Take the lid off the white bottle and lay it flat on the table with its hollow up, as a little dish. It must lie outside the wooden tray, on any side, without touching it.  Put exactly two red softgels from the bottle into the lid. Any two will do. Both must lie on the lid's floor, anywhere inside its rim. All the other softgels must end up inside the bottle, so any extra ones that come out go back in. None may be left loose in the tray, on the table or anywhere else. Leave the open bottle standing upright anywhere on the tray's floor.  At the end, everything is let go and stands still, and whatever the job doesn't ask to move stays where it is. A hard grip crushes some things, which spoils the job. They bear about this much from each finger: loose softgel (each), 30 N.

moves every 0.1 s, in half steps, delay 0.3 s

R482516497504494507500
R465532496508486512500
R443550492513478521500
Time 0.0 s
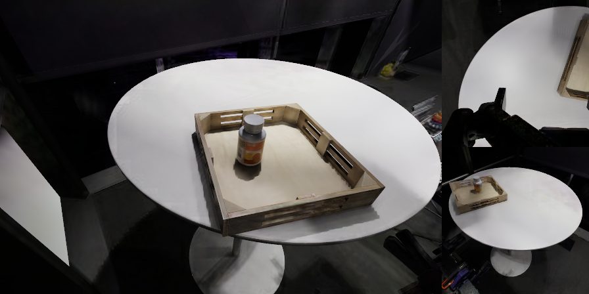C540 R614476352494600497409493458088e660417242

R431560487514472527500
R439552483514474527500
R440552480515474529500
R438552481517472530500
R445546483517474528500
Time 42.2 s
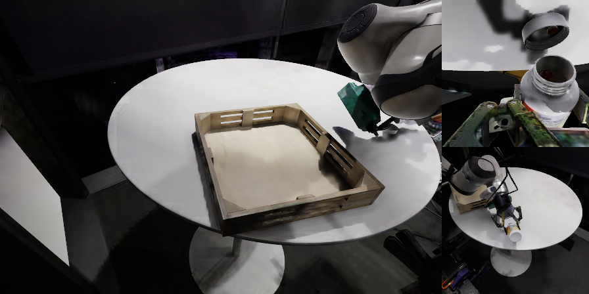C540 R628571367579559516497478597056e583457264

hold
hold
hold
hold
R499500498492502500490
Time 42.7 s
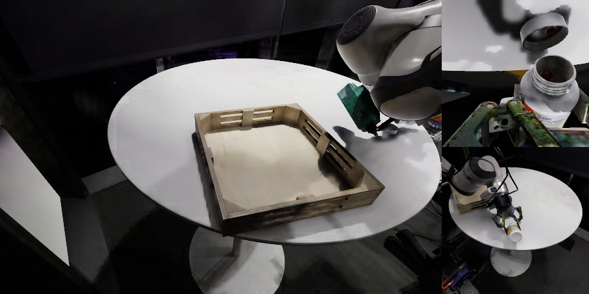C540 R628571368580558516497477597056e583458264

R499500496484506503490
R501500496475510506490
R502500493469512507490
R499500490464516511490
R493500485458516515490
R489498483457518515490
R484498482455518516490
R482496480454518514490
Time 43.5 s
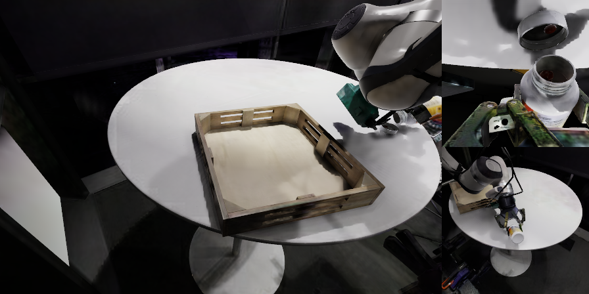C540 R630572369580560504502491600056e585458273

R482496480453518512490
R482496482453516512490
R483498484453516510490
R483502486454516507490
R484506488456516507490
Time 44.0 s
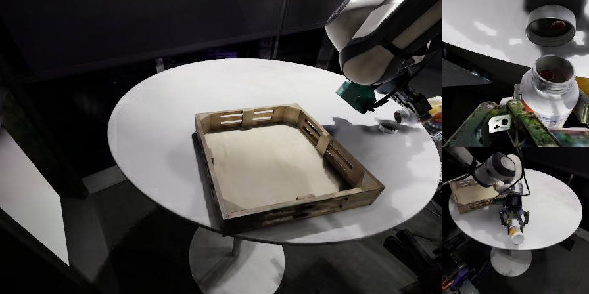C540 R630571368577562483512513598056e589459284

R484508490458514506490
R485510492460512506490
R485508492462510505490
R483508493464510505490
R483508493472508504490
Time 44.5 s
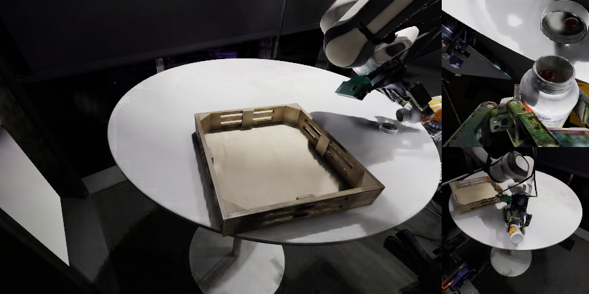C540 R630570367572557461520537591056e594463295

R481508493482504503490
R481506493489502503490
R480504489490502503490
R480502487491502505490
R483502486491502505490
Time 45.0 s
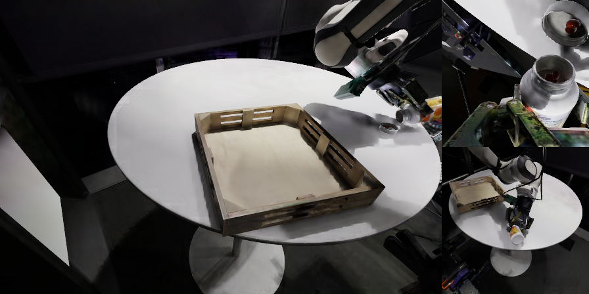C540 R631571367570551450524549584056e596470302

R489502491495502504490
R494502493
R497500497
hold
hold
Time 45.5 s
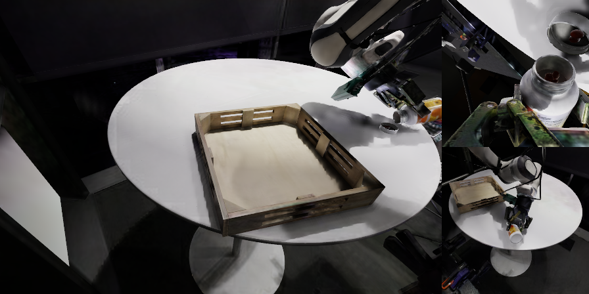C540 R628571366568551448524552582056e596472303

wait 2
R504498501505498509490
R506498500510498518490
R506496500516496531490
R505490494521494542490
R496476487523492549490
R489464476524490553490
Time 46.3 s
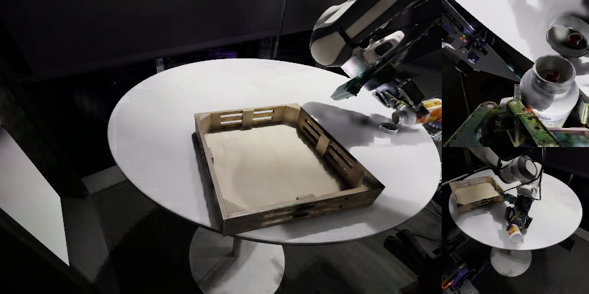C540 R628572367567553448522552582056e596470302

R478456469525486557490
R472452462525484557490
R468452457524484558490
R465452454524484558490
R457456452522484558490
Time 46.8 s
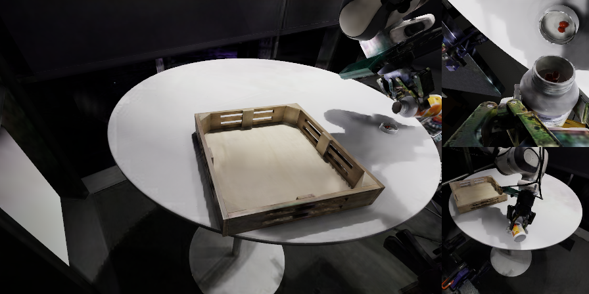C540 R627568370553575461504544590056e602454295

R448460451522484558490
R428468447516486554490
R412476445513488550490
R411484447509490543490
R404490452508490539490
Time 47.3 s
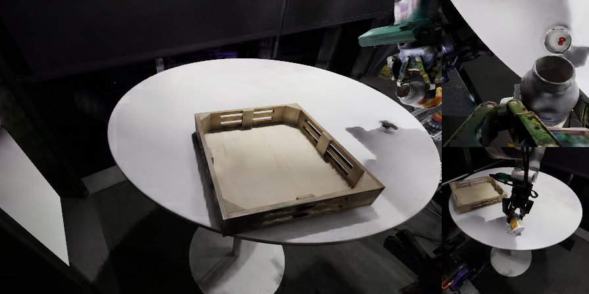C540 R621559368530592475483531594056e614434284

R402494452507492538490
R399494455505492536490
R423496460504494528490
R425494464504494528490
R422492463505494530490
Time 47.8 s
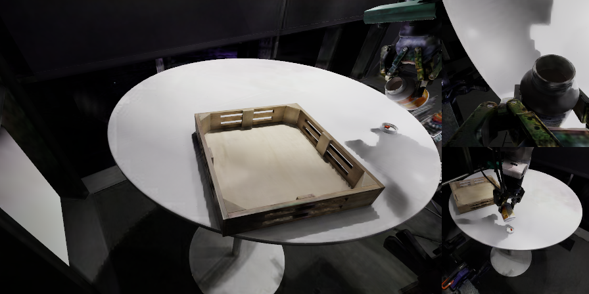C540 R603556362506598479471522593056e623427278

R411492460506494534490
R431492466506496527490
R431492466506496527490
R427492466504496528490
R416490463503496532490
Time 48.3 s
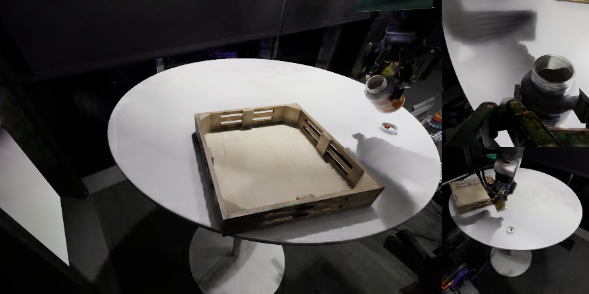C540 R589555358493598479465517592056e625426276

R436492467503498524490
R436494467503498524490
R432496468501496525490
R421496465498496528490
R440498474500498521490
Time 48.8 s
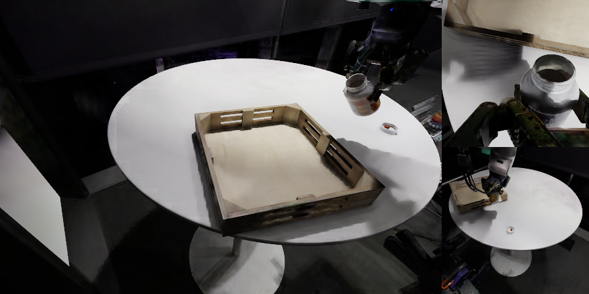C540 R574553354478595478459511591056e625425275

R437502477498496521490
R429504478496496522490
R417508475492496523490
R435512480493496517490
R433514478493494517490
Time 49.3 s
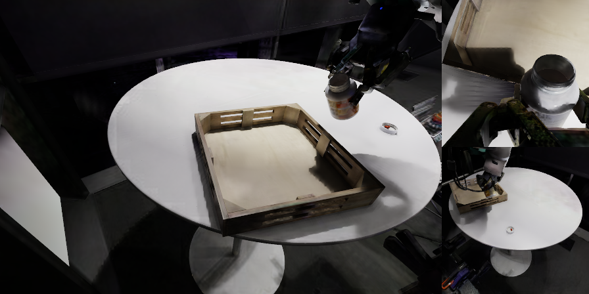C540 R559552348462589475455506589056e623426275

R429514478491494519490
R417512475488494522490
R435512480490496516490
R434516480491496517490
R429516478489494520490
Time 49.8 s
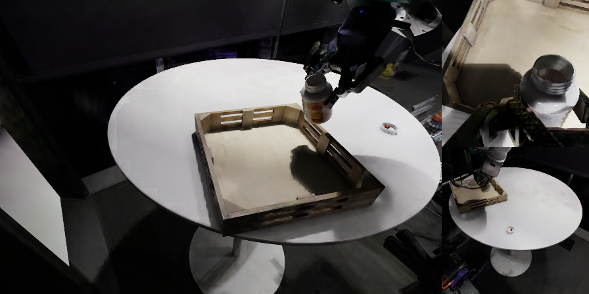C540 R546552344452583470451503587056e620428277

R417516475488494522490
R440516482490496516490
R439530483487494519490
R435542480484492522490
R440544482484492522490
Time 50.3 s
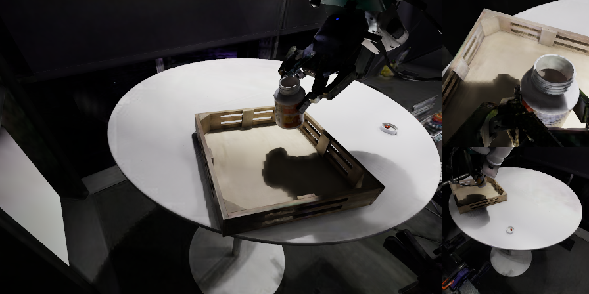C540 R531552340442573463447501585056e615432281

R452560487483492520490
R462566491484492517490
R471564492486494517490
R477556494487494512490
R484548494490496509490
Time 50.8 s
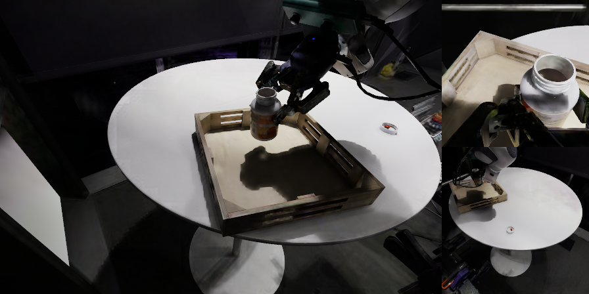C540 R520557337435561454442500582056e609440288

R486540494492498507490
R489534493493500504490
R491530492494500502490
R495528491
R498528492
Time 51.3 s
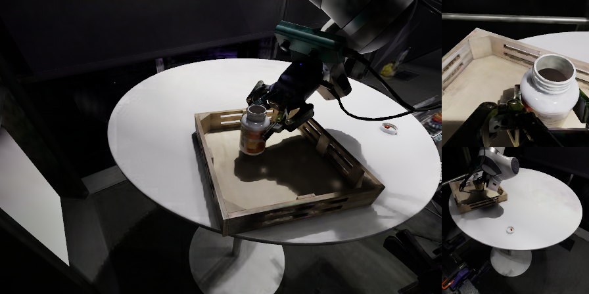C540 R516565336432552449439499579056e605448295

R500528492
R502526491
R502522491
R502518491
R502514493
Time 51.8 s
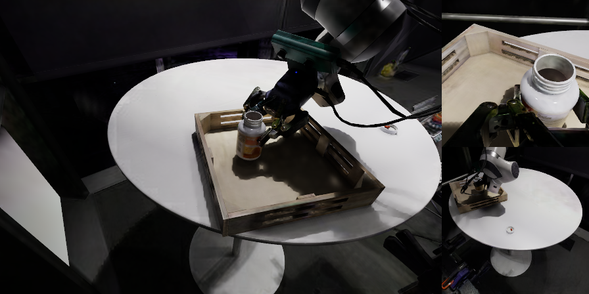C540 R515568336431551448439498579056e604451297

R504512493
R504510493
R504510493
R505508494
R503506495
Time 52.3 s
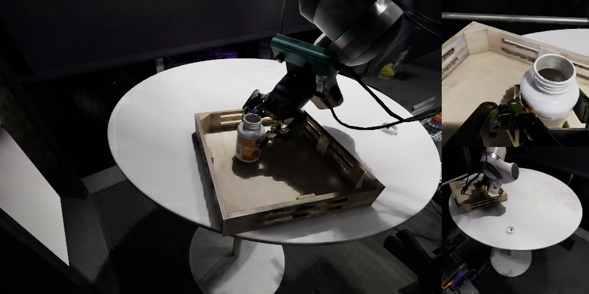C540 R515569336431550448439498579056e604452297

R503502497
hold
hold
hold
R502500499499500498532
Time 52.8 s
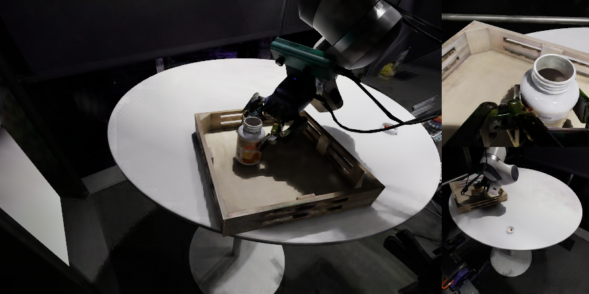C540 R515571335431550447439500579056e604453298

R502500499499500498532
R502498499500500500532
R502498499500500500524
R502498499500500500515
R502498499500500500505
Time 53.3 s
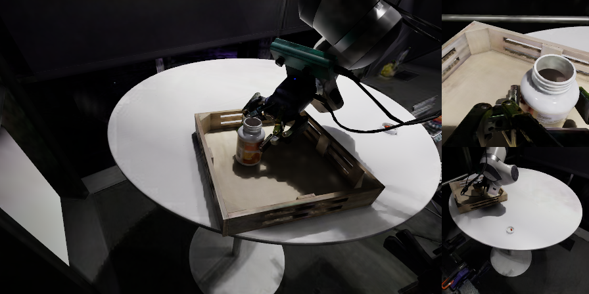C540 R515571335431550447439501579069e604453298

hold
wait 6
R519482513
R535462527
R554430540
R566402547
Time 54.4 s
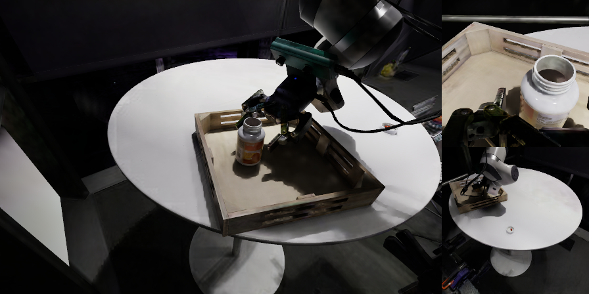C540 R515570335431550447439501579088e605452298

R566374541
R562360532
R549368519
R540382509
R527424498496496499500
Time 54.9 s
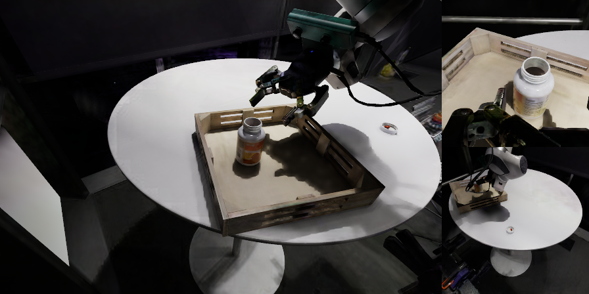C540 R524557345431551449440499580088e611446297

R518462490496494499500
R511490486496494499500
R509502487494494500500
R507504488494496500500
R503502491496494499500
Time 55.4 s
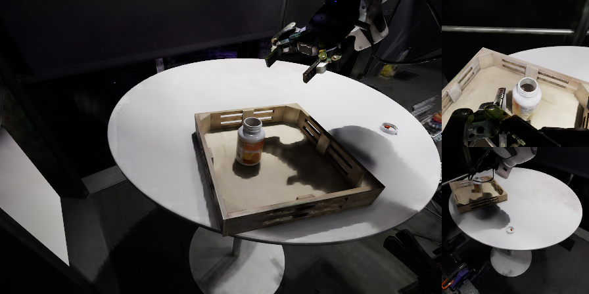C540 R529540348430551450441498581088e618437293

R503500497
hold
R497502503
R495504506
R493504506
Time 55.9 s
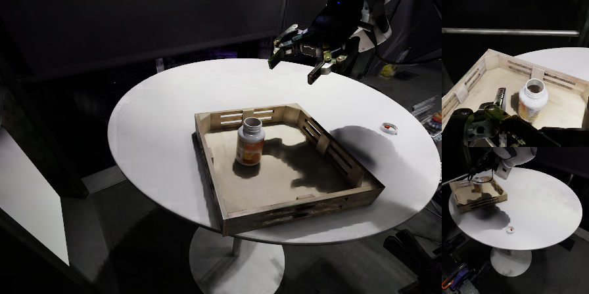C540 R531540346432550447439501579088e618437293

R495504506
R497504505
hold
hold
hold
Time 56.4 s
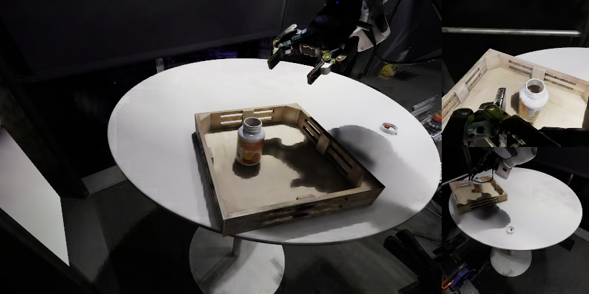C540 R530540346432551447439501579088e617438293

hold
hold
hold
hold
hold
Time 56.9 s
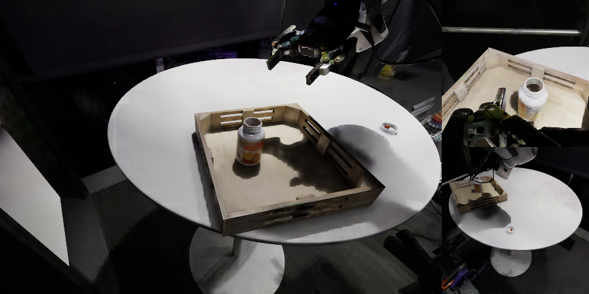C540 R530540347432551447438501579088e617438293

hold
hold
hold
hold
hold
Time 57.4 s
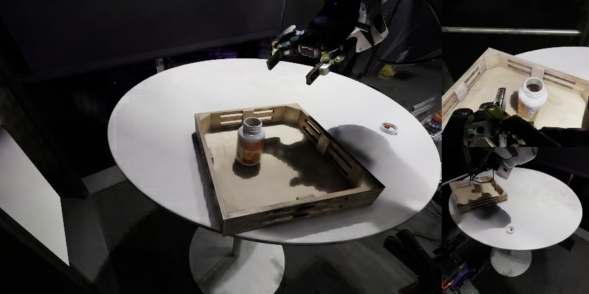C540 R530540347432551447438501579088e617438293

hold
hold
hold
hold
hold
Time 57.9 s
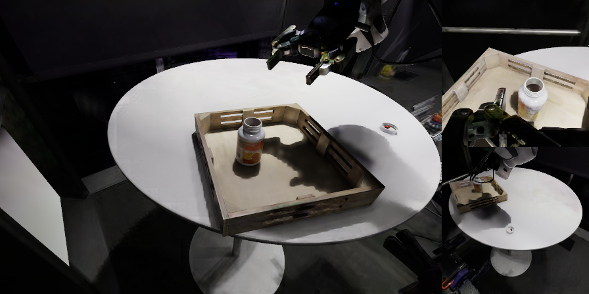C540 R530540347432551447438501579088e617438293

done
